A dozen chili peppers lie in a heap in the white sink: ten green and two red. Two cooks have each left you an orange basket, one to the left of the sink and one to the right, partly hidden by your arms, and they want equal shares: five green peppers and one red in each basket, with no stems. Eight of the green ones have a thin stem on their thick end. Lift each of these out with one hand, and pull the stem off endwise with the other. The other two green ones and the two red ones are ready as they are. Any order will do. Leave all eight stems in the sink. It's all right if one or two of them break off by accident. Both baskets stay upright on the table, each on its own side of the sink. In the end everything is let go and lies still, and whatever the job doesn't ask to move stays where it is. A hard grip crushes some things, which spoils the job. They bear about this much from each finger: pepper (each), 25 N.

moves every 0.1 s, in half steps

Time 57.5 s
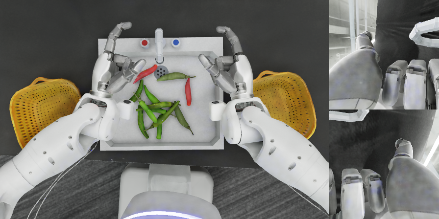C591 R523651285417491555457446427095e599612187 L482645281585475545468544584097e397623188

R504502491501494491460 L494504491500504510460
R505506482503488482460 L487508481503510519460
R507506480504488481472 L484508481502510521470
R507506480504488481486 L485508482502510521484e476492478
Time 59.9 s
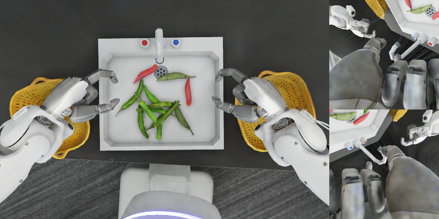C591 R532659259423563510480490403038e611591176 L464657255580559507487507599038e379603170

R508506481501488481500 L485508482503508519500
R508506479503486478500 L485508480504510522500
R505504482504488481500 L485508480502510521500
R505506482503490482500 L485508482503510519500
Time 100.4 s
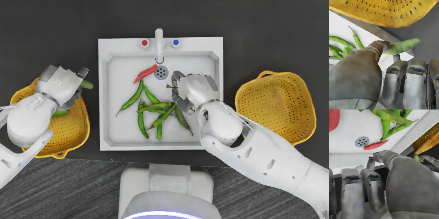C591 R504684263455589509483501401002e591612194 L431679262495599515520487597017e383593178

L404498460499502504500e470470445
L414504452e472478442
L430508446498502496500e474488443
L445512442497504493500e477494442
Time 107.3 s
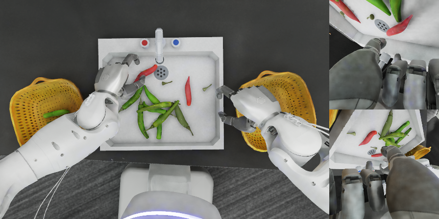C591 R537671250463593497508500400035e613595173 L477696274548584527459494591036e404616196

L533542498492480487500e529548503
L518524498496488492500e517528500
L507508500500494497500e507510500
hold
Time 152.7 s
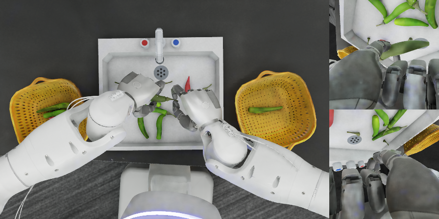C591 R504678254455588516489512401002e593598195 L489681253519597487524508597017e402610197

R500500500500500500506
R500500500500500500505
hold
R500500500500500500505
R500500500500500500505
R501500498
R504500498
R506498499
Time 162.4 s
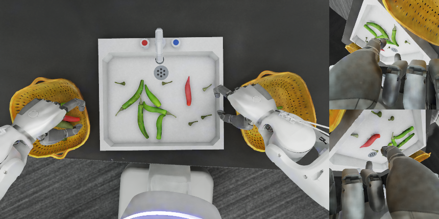C591 R536677252466594500517506402036e609594178 L436671239537593497510499600035e373596155

R448540532526448487500e447508568
R436548529533432481500e429508580
R431554518533420477500e416506583
R436558504529410472500e405506577
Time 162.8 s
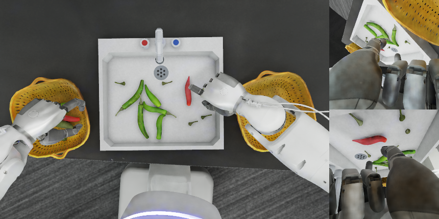C591 R522687257479597507567520428036e594596194 L436671239537593497510499600035e373596155

R448558498526406467500e401506568
R465552495522412464500e403504555
R478540497518422467500e414502540
R490526500512440472500e433502526
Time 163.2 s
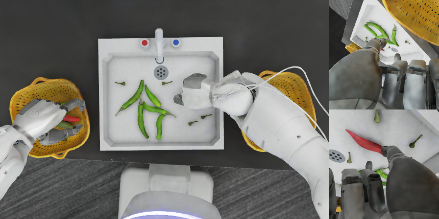C591 R516697257497599516599505484036e576597205 L436671239537593497510499600035e373596155

R496516502508464481500e461502514
R497506500505488493500e487500505
hold
hold
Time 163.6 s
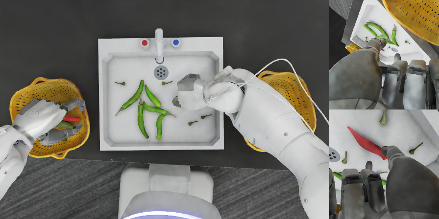C591 R515699257501598518600500494036e571597206 L436671239537593497510499600036e373596155

hold
hold
R503510500498498499500
R503520500498496499500
R500526497
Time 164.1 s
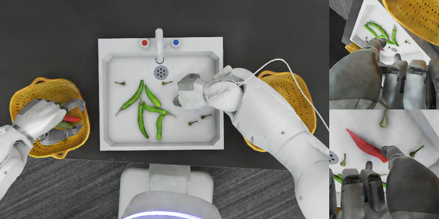C591 R515701257501598518600500495036e570599207 L436671239537593497510499600036e373596155

R501526498500496500500
R501520498e477504506
R498514499e477496506
R497508500500500500478
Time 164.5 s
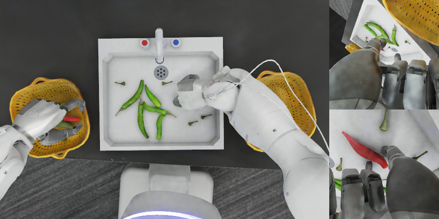C591 R516705257501598518600500497030e567600207 L436671239537593497510499600036e373596155

R498508499500500500478
R500504500500500500491
hold
R503484500
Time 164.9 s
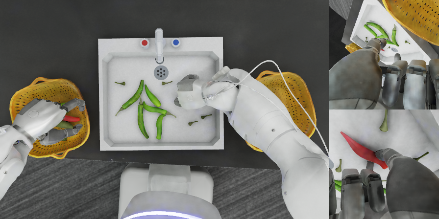C591 R515705257501598518600500497014e567600207 L436671239537593497510499600036e373596155

R506466499499502502500
R531452495497514505500e528446495
R551446487493526507500e546436486
R564446489491530509500
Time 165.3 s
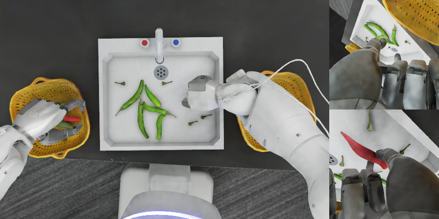C591 R523695255499599514599503484014e575590205 L436671239537593497510499600036e373596155

R570450488491530509500
R572452484491530509500
R572452484491530509500
R574452485491532509500
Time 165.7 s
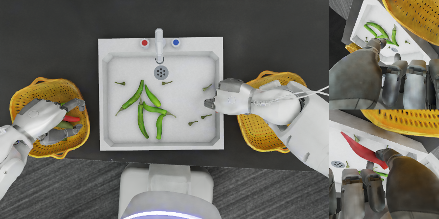C591 R538685252495600508592508462014e589582197 L436671239537593497510499600036e373596155

R572454484490530510500e552464453
R566458485491528509500e543468457
R558462487493524507500
R532480493497514505500
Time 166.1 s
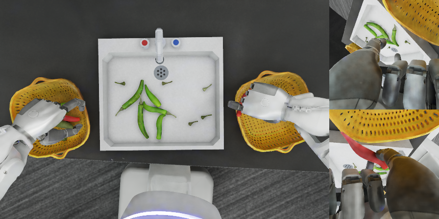C591 R552677249490599503583510445014e599576188 L436671239537593497510499600036e373596155

R507494497
hold
hold
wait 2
R512510494496502495500e504504498
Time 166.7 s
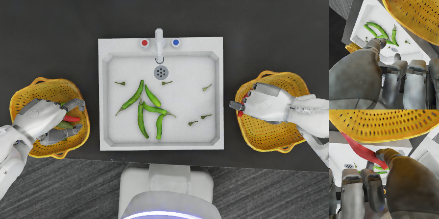C591 R552677248490599503582510444014e600576187 L436671239537593497510499600036e373596155

R537536475491508484500e516512487
R568560452488514472500e530522475
R588570440485518465500e537526465
R594564439488518462500e536526462
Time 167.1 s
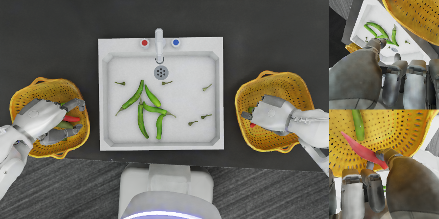C591 R568690238512599494575487435014e606580182 L436671239537593497510499600036e373596155

R581550447490514466500e530522465
R553528466495508479500e519514477
R519510487499504492500e507504490
R502502497
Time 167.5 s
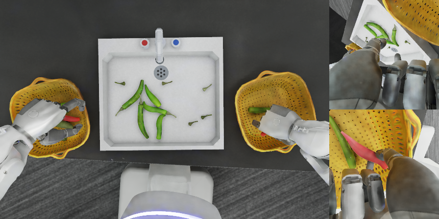C591 R578695232525596489569475432014e609583177 L436671239537593497510499600036e373596155

hold
hold
hold
R500512500
R500524500
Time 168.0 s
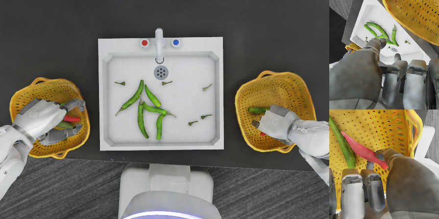C591 R578697232525596489569474432014e609584178 L436671239537593497510499600036e373596155

R500516500
R499516502
R499524502
R498516499
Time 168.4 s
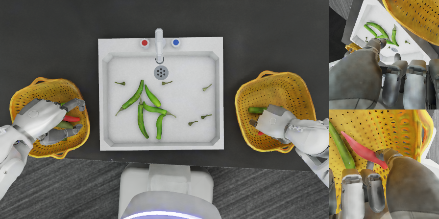C591 R578701232525596489569474432014e607586180 L436671239537593497510499600036e373596155

R498514499
R499524502
R498516499
R498504499500500500524
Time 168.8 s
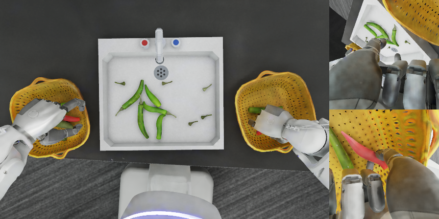C591 R578704232525596489569474432020e607588182 L436671239537593497510499600036e373596155

R499500502500500500524
R500500500500500500512
hold
hold
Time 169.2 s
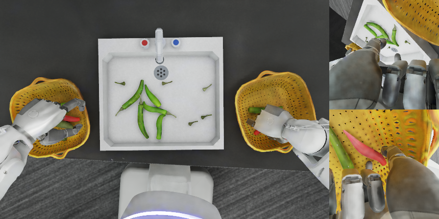C591 R578704232525596489569474432036e607587182 L436671239537593497510499600036e373596155

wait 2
R489468505501506506500
R480438508500512510500
R463432518501520516500e512470476
R448434525501526520500e507478483
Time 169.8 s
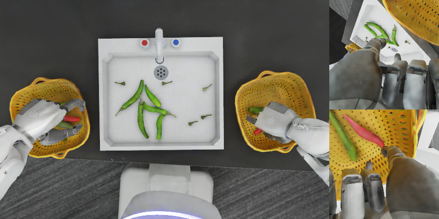C591 R571692235515598487562481424036e609583178 L436671239537593497510499600036e373596155

R443436526501528520500
R442440528502530521500
R442440528502530521500
R440440526502528521500
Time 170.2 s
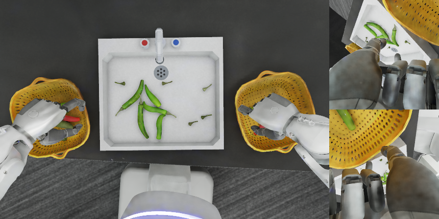C591 R558679240496599487546491412036e611581174 L436671239537593497510499600036e373596155

R444444524501526520500
R450448523500526517500
R474472513501514508500
R493494503
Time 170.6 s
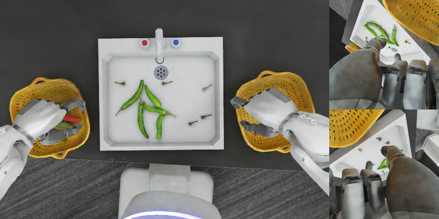C591 R550671244484598489534495406036e611581173 L436671239537593497510499600036e373596155

hold
hold
R498502506e497502505
R490510518502496494500e487504522
R474522533504492488500e472510547
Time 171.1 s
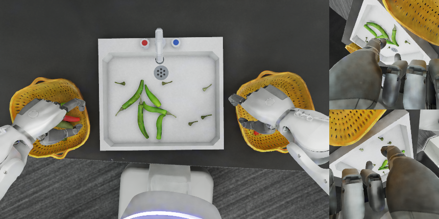C591 R549672247488599490536495407036e609582177 L436671239537593497510499600036e373596155

R454534546506490485500e457520565
R426544551506486485500e442532576
R395552549505484489500e427550583
R363558539506484495500e415566580
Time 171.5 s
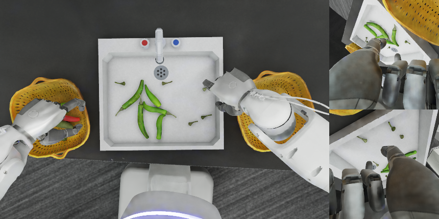C591 R530681258498600495544496410036e596590192 L436671239537593497510499600036e373596155

R340562523506486499500e406580568
R323562506503490507500e399592554
R317556489499494512500e399596537
R327548472495496514500e401592519
